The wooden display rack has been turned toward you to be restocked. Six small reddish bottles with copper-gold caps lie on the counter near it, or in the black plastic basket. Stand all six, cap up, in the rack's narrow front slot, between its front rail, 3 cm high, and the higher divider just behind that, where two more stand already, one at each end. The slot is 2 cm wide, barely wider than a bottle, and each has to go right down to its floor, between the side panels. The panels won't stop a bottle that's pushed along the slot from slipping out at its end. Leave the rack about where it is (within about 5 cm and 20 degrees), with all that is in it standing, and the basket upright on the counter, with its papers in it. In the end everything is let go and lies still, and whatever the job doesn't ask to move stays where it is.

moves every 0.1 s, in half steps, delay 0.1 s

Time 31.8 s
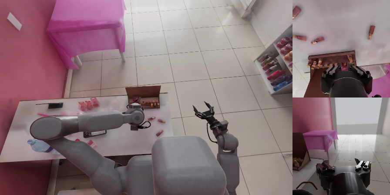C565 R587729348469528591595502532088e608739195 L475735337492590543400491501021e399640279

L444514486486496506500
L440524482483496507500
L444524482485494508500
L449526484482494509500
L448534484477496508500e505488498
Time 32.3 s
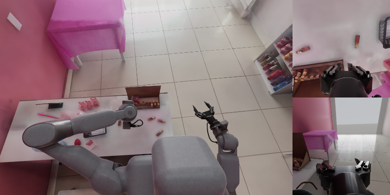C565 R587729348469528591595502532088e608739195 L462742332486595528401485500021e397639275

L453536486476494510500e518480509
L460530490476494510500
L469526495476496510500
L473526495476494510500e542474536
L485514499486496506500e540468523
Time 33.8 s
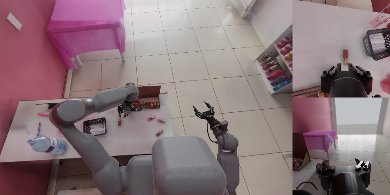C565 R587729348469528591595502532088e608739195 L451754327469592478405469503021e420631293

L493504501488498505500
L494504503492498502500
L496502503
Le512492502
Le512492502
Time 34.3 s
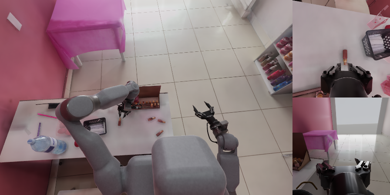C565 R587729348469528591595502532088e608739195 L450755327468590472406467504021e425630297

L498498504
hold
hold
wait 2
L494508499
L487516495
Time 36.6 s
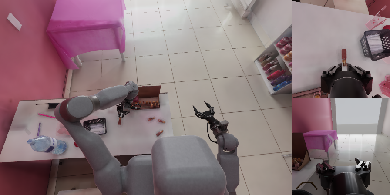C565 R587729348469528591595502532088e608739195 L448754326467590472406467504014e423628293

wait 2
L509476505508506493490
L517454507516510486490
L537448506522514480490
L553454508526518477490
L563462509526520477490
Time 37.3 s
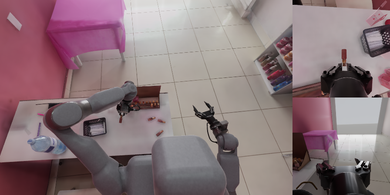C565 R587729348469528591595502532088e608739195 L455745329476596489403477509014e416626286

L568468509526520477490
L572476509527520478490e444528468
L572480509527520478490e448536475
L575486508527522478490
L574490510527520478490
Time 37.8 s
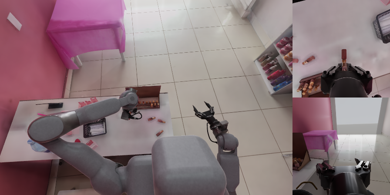C565 R587729348469528591595502532088e608739195 L472739333495598518403491523014e404630277

L574494510526520480490
L572496509526520480490
L570498512526520480490
L568502513526518480490
L556508514526518480490e470556502
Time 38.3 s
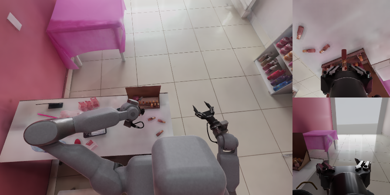C565 R587729348469528591595502532088e608739195 L492736340519587545409499541014e397640275

L546510511526518480490e463564496
L536514508525516479490
L530514507526516480490
L512516499513508489490
L506518497511508488490
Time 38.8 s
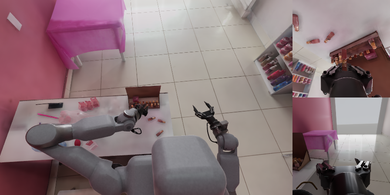C565 R587729348469528591595502532088e608739195 L499738343536573558414502551014e390652273

L512510511525512484490
L502520496513506489490
L501520494514506487490
L505508507523510483490
L497522496510506490490
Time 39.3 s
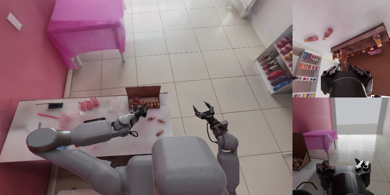C565 R587729348469528591595502532088e608739195 L502737346551553567420501560014e385660268

L496516503516504488490
L501508507525508482490
L494522499513504489490
L493520501508502493490
L499508506516504491490
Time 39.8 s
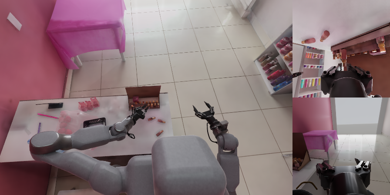C565 R587729348469528591595502532088e608739195 L502738348560534572424498565014e382668266

L494516503508502493490
L494518499
hold
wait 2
L501504507500498500490
L501504516500494500490
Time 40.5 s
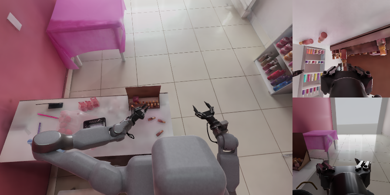C565 R587729348469528591595502532088e608739195 L502740348561532573424499564014e383670267

L500506518
L501506514
L500514509
L501516503
L499512502
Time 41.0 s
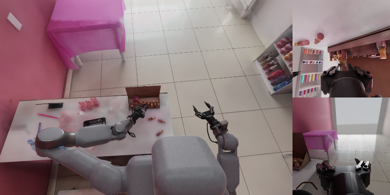C565 R587729348469528591595502532088e608739195 L502743351560532574422499563014e384670271

L497512501
L499512502
L497514501
L498510499
L498512499
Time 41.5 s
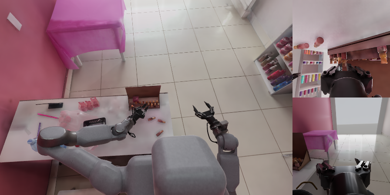C565 R587729348469528591595502532088e608739195 L502746351559531574422499563014e385672272

L500512500
L500514500
L500508500
L498504499
L498504499
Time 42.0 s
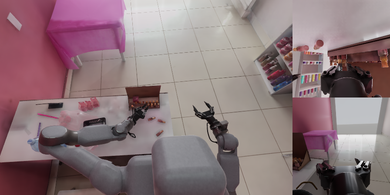C565 R587729348469528591595502532088e608739195 L502747351560531574422499563014e385672273

L498504499
L498504499
L498504499
L498504499
L498504499
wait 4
L498502499500500500514
L498502499500500500507
hold
L503492504
L503492504
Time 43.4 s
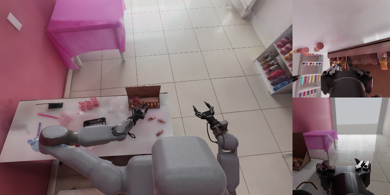C565 R587729348469528591595502532088e611737195 L501748351559532574422499563021e384672270

L503492504
R478500491495492493460 L495472497
R455498483491484486460 L486452492
R443496483491480482460e578440510 L473440490
R444500486491480482468e592428519 L464438490
R450502487491480484480 L463444494
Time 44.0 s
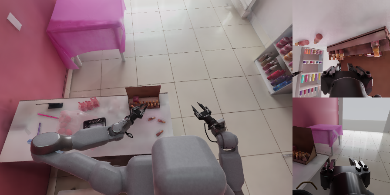C565 R576729345461539583589493545033e622728199 L495737349559532574422499563021e380670257

R454504489491480484490 L460446495
R449504489493480483500e570438539 L455448494
R450504487494480486500e568428538 L455448499
R451510481491478486500 L454448498
R453508482492478485500 L449444498
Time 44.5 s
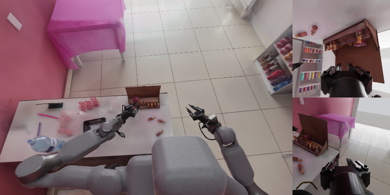C565 R565731342453549573579486559027e637714208 L485726348560532573423499563021e376674235

R455506483493480487500e550432547 L452448502
R457510479493478487500e545428544 L451448503
R457514475494476486500 L444448502
R461512475493478487500 L445450505
R460514472492478489500e526438545 L445450505
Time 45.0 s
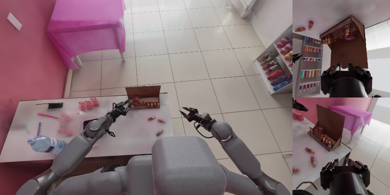C565 R552733336446560558562482576027e648699221 L471714347560532573423499564021e378685215

R458516469492476489500e527432548 L444450502
R467516473494478490500 L448452504e509512471
R462518464494474490500 L448454504e507506479
R457522457493468487500 L447460501
R472514472495480493500 L464474504
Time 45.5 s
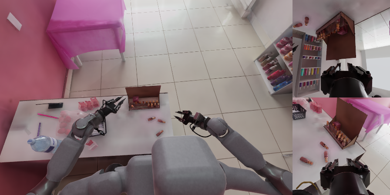C565 R542737328440568542542482589027e652688232 L460704347560532573423499563021e380689208

R477518472495480493500 L471476503
R464526456492470489500e504454556 L470474497
R476518469495478493500 L474478502
R479518471496478495500 L480482503
R471526460494470494500 L480482499
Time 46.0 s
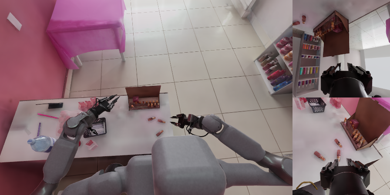C565 R534742318437574524518484597027e652677247 L453699347560532574423499563021e382691205

R472530458492464494500 L477478501
R479528464490462493500 L479480500
R486524475492464494500 L484484501
R488522480493464496500 L486486501e499488497
R496514491495480497500 L493492501e499486497
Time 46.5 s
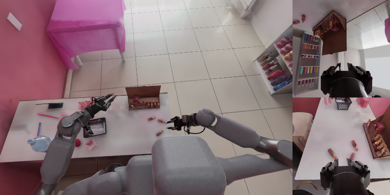C565 R529748310436577499486490599027e649668261 L449695347559531574422499563021e382691205

R500514496495480497500 L496496500
R495514488494470499500 L494494499
R499512497496480500500 L496496500
R498510499496478500500 L496496500
R497510494493470501500 L494494499
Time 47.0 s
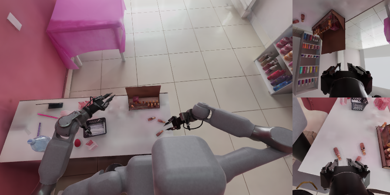C565 R527750306439577479463495593027e643662276 L448694347560531574422499563021e382690204

R499508502496480500500 L494494499
R501508503495480502500 L496496500
R497506496493470505500 Le498488499
R498506504496480503500 Le498486499
R498508504496486503500
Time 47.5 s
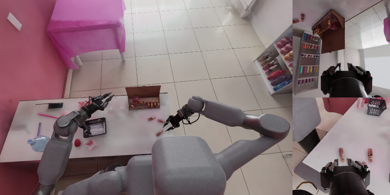C565 R527752306443574465446498584027e637660286 L447693346559531574422499563021e382690204

R497508496494482503500
R499508502496488503500
R500504504
hold
hold
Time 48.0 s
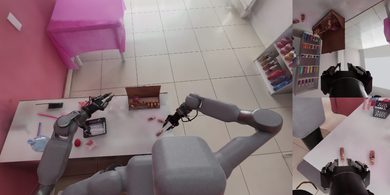C565 R526753305445572459439499579027e634660291 L447693347560531574422499563021e382689204

hold
hold
R495502497
R489504494
R488512493
R490520490
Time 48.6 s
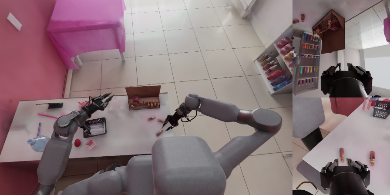C565 R525755305445572459439498579027e633660292 L447693347560531574422499563021e382689204

R491520491
R492518489
R497510494499500497473
R498504495499500497473
R499502497500500500484
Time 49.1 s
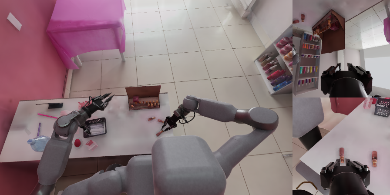C565 R523758304445573459439499579012e632661294 L447693347560531574422499563021e382689204

R499500497500500500489
R501500498500502500489
R501500498500502500489
R504488505
R509476509
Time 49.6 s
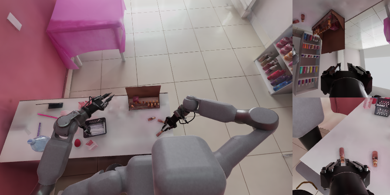C565 R524757304445573459439499579012e633660293 L447693347560531574422499563021e382689204

R509466509
R506462510
R502476505
R500492500
hold
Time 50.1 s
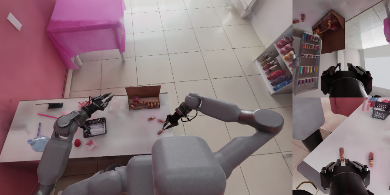C565 R525751305445573459439499580012e634658291 L447693347560531574422499563021e382689204

hold
hold
R493476505510496498490
R486456509521492500490
R469448520531488501490
R456454527537486499490
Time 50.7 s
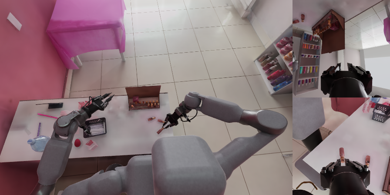C565 R522745307447578466436489576012e633654291 L447693347560531574422499563021e382689204

R446460530538482497490
R443468531536482496490
R442476533536482496490
R441480534537482495490
R440484536535482494490
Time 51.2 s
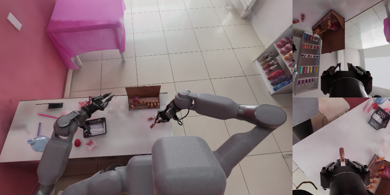C565 R508737316454588487424469558012e623644297 L447693347560531574422499563021e382689204

R440484536533480493490
R440486541533480493490
R440488545533480493490
R442492546533480493490
R441492548532480495490
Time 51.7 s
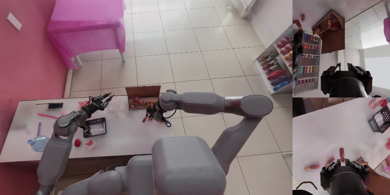C565 R492735326462592509412461529012e603634306 L447693347560531574422499563021e382689204

R443494547533480493490
R445498548533480493490
R453500541532480492490
R464504538532480492490
R473506533532480490490
